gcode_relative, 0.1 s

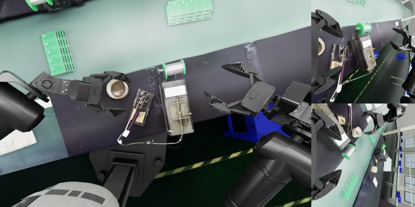R 413 -345 222, 42 74 -53, 87 -50 0, 92. L 330 -83 150, -6 -78 -62, -100 9 -3, 92. Camera 327 -180 707, -2 0 -100, 10 -100 -1

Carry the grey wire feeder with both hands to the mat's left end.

T1 G91 G1 X-11.3 Y-2.4 Z-5.0 A0.1 B-0.1 C5.7 S92.4
T2 G91 G1 X-6.5 Y-21.1 Z-0.6 A-2.1 B-0.1 C2.0 S92.4
